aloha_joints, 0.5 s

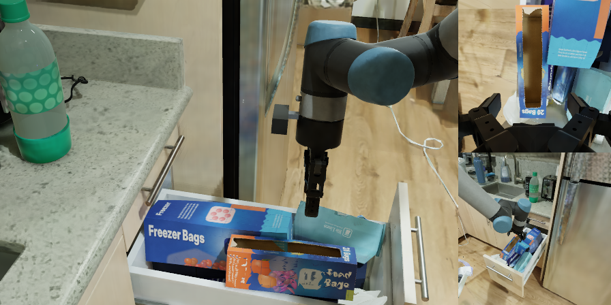R joints -221 -62 113 -127 -81 -60, 480 -188 -96, -7 28 -96, 29 -91 -29, 85. Camera 327 478 511, 34 -73 -60, -91 -42 0
[-3.862, -1.075, 1.974, -2.224, -1.408, -1.042, 1.00]

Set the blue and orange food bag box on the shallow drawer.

[-3.848, -1.033, 1.995, -2.287, -1.413, -1.027, 0.92]
